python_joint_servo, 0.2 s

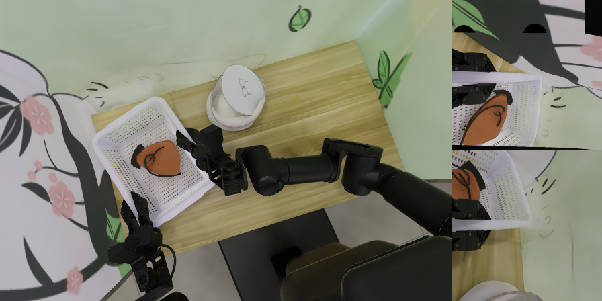R joints -36 -2 69 -91 -71 8 -59, 477 211 82, 74 38 -56, 19 -91 -37, 16. L joints 46 11 38 -141 40 35 0, 344 428 87, 86 15 -48, 22 -97 9, 20. Camera 284 142 839, 12 -5 -99, -38 -93 0
right.servo_j([-0.624, -0.041, 1.196, -1.588, -1.246, 0.141, -1.037])
right.gripper.move(0.016)
left.servo_j([0.805, 0.185, 0.655, -2.466, 0.692, 0.614, 0.002])
left.gripper.move(0.020)

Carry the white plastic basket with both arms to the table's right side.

right.servo_j([-0.633, -0.056, 1.185, -1.639, -1.268, 0.163, -1.068])
right.gripper.move(0.000)
left.servo_j([0.837, 0.220, 0.684, -2.506, 0.773, 0.633, 0.049])
left.gripper.move(0.000)
